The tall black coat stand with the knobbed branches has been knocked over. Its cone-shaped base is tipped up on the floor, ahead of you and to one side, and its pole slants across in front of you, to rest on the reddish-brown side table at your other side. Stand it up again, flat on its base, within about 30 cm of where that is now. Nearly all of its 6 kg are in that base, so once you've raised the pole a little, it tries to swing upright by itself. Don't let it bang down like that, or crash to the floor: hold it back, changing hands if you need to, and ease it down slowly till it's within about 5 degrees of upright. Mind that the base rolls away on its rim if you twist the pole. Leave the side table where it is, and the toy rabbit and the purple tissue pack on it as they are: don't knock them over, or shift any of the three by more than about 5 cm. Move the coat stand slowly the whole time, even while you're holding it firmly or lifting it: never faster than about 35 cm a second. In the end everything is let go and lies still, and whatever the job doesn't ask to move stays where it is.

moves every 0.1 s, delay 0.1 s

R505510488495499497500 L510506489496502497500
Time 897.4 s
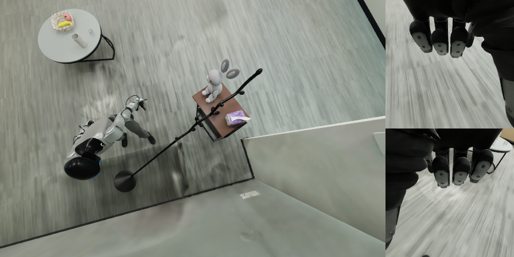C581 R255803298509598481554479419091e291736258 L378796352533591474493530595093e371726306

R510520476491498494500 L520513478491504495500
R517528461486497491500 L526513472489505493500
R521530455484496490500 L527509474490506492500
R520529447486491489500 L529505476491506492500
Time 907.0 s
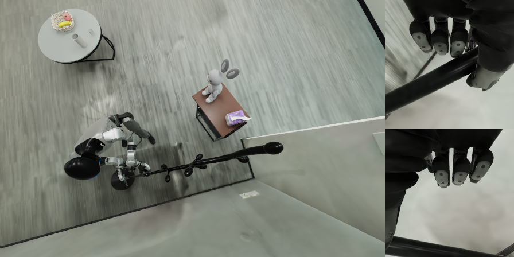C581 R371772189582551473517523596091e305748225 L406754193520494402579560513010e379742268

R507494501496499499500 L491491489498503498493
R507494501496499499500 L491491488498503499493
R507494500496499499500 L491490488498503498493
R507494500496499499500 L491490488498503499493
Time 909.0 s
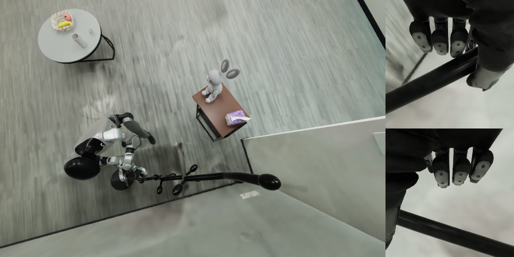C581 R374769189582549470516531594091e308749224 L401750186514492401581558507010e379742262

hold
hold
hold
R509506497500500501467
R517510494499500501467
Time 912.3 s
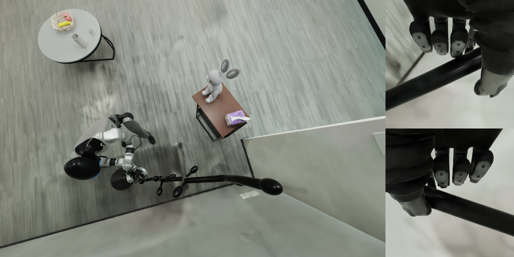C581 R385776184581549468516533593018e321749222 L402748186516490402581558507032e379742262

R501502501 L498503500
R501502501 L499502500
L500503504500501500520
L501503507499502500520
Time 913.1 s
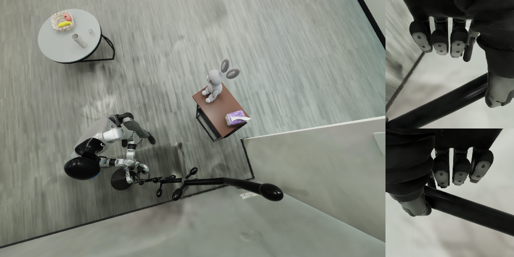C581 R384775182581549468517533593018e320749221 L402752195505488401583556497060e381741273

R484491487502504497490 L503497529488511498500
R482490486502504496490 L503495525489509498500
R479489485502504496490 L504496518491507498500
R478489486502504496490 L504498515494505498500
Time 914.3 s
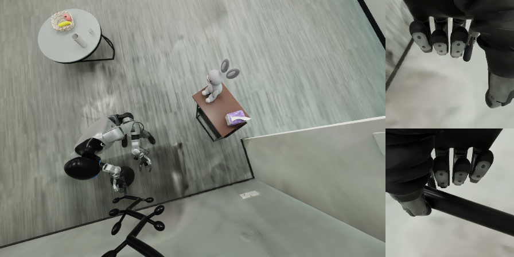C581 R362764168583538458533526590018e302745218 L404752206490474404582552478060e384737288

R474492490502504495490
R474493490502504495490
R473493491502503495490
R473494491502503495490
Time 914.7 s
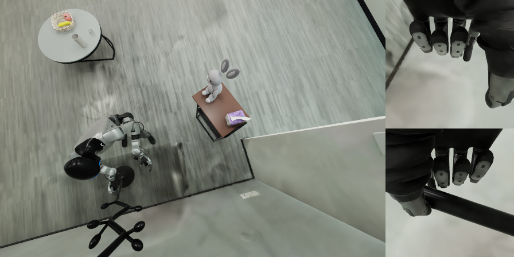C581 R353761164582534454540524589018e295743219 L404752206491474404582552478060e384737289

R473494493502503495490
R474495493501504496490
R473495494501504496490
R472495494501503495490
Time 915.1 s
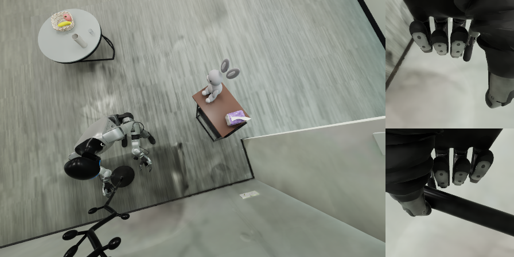C581 R345759161582530451544521587018e290740220 L404752206491474404582552478060e384737289

R471495494501503495490
R470495494501504495490
R471496494501504495490
R471497495501504495490
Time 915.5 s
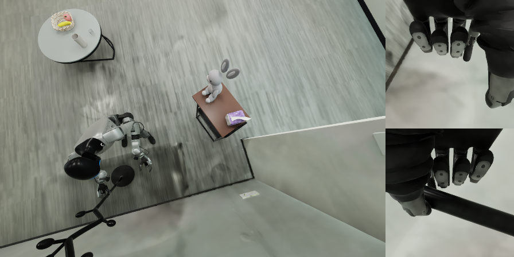C581 R335757159581525448549519585018e285737222 L404752206491474404582552478061e384737289

R471497496501503495490
R471497497501503496490
R471498498501503496490
R471498498501503496490
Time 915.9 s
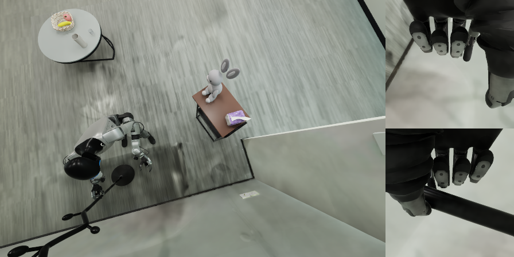C581 R325755158580521443554516582018e281734225 L404752206491474404582552478061e384737289

R470498499501503495490
R470499500501503496490
R471499501501502496490
R473500501501502496490
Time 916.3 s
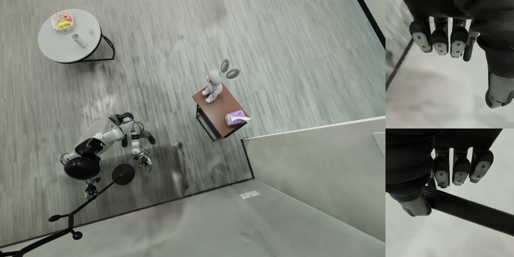C581 R313754157577516439560513579018e278731228 L404752206491474404582552478061e384737289

R473500502501501496490
R474501503501501496490
R473501504500501496490
R474502504500501496490
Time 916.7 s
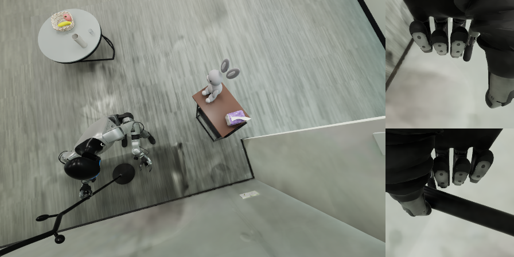C581 R303754158575511435565509576018e277729232 L404752206491474404582552478061e384737289

R474502505501501497490
R475502506501501497490
R476502506501501497490
R477502507500500497490
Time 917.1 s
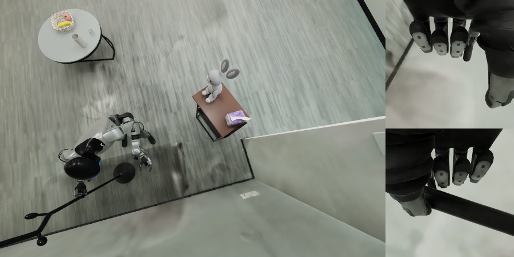C581 R292754159571506430570506571018e276729235 L404752206491474404582552478061e384737289

R478503508500499497490
R478503508500499497490
R478504508500500497490
R479504508500500497490
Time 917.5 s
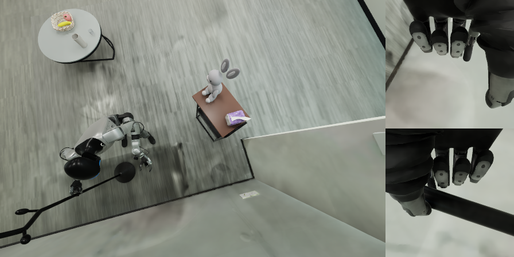C581 R281755163567501426574502567018e277730237 L404752206491474404582552478061e384737289

R482504508500499498490
R485503507500498499490
R490503505500498499490
R492502503
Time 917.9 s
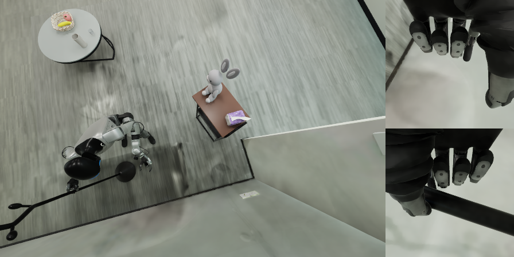C581 R272757167563496423577499563018e278732239 L404752206491474404582552478061e384737289

R495502502501497500490
R497501500501497500490
R497501499
R499501498
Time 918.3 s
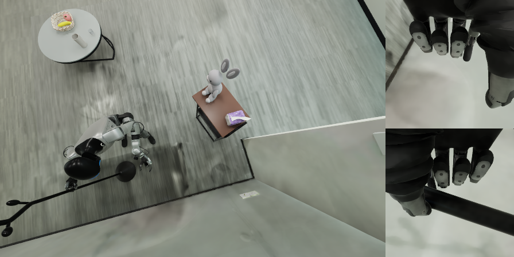C581 R269757169563494422578498563018e279733239 L404752206491474404582552478061e384737289

R499501498501498501490
R498501498
R496502499501499500490
R497501497
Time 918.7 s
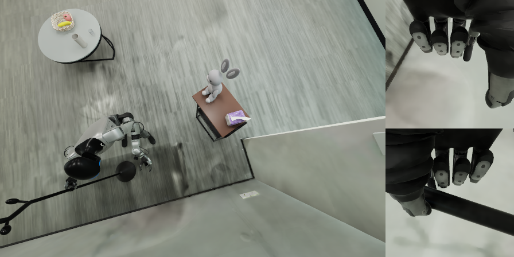C581 R268758170563494423578498563018e280734239 L404752206491474404582552478061e384737289

R497501497
R498502497
R498501497
R498501497
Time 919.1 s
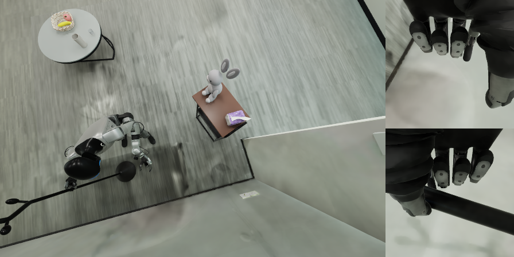C581 R268758170564493423577498564018e280734239 L404752206491474404582552478061e384737289

R498502497
R498501497
R498501497
R498502497
R498501497502500501531
R498501497502500501531
R498501497502500502522
R499500497501499502505
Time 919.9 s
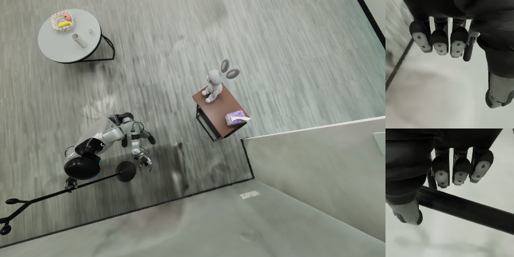C581 R268758170563492423577497563041e280734239 L404752206491474404582552478061e384737289

R499500497
R499500497
R499499498
R497498502501500502520
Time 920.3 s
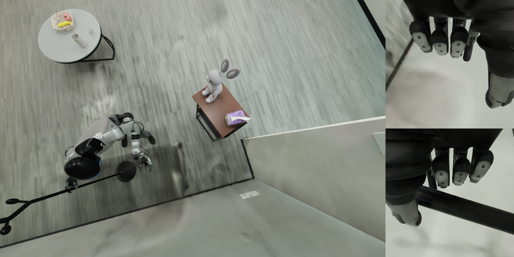C581 R267758170563492423577496563042e281735239 L404752206491474404582552478061e384737289

R495498505501502502520
R490497515501505502519
R484495524501509503512
R477492530500513504506
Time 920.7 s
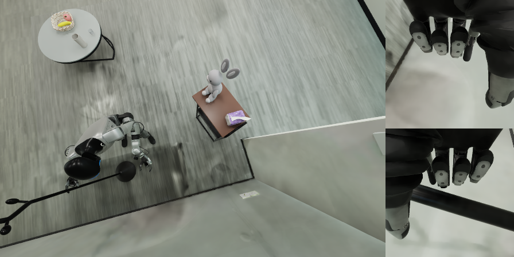C581 R268759173562493422578494562068e281734241 L404752206491474404582552478061e384737289

R476490531499514504500
R479490525499512504500
R481490519499509504500
R485492511499506504500
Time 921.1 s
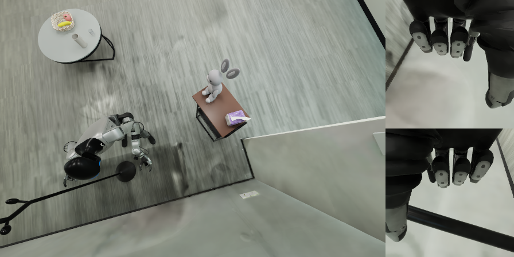C581 R263758183551493414585494552070e280731249 L404752206491474404582552478061e384737289

R487493506500504504500
R488493503500504504500
R489494503501503504500
R489495502501503504500
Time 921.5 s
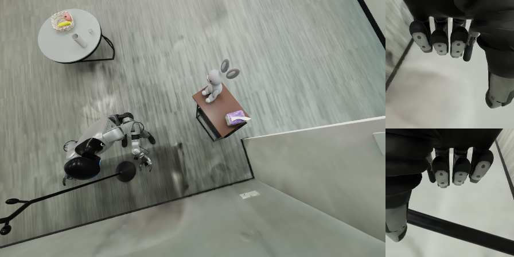C581 R262758184550492414586495550070e280731250 L404752206491474404582552478061e384737289

R489496502501503504500
R491496501500503503500
R494498501
R497499501
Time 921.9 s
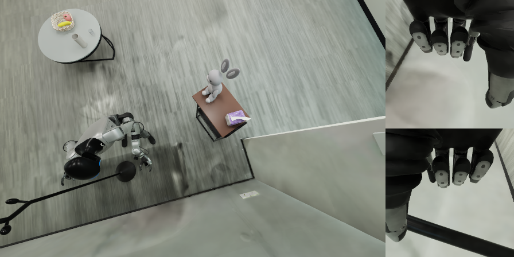C581 R260757185547494412588497548070e280730250 L404752206491474404582552478061e384737289

hold
hold
hold
hold
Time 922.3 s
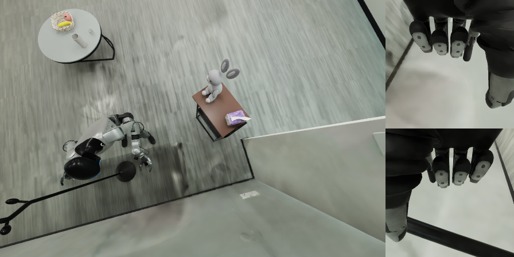C581 R259757185547494412588497548070e280730250 L404752206491474404582552478061e384737289

hold
hold
hold
hold
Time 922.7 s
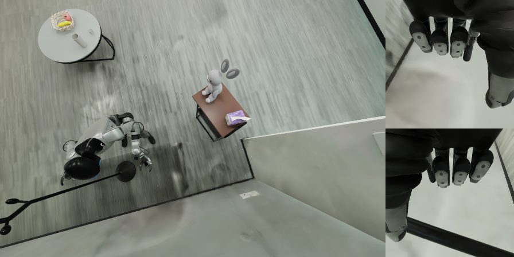C581 R259757185547494412588497548070e280730250 L404752206491474404582552478061e384737289

hold
hold
hold
hold
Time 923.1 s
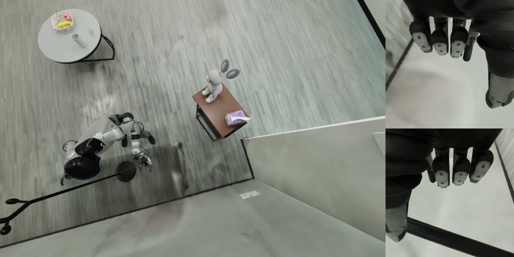C581 R259757185547494412588497548070e280730250 L404752206491474404582552478061e384737289

hold
hold
hold
hold
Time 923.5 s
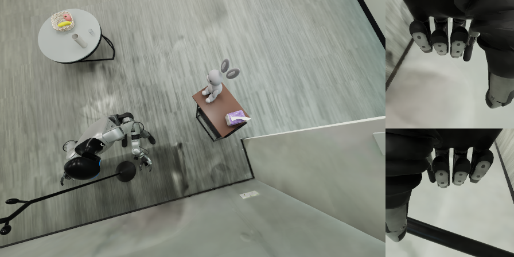C581 R259757185547494412588497548070e280730250 L404752206491474404582552478061e384737289

done
